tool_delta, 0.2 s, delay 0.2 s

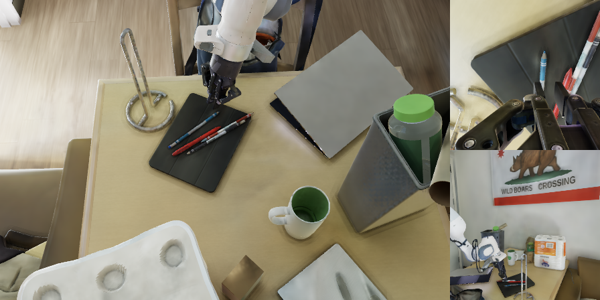R -32 898 605, -25 94 -22, 63 -1 -78, 19. Camera 974, 0 89 46, 100 0 0

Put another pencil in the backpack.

R494499513501500498500
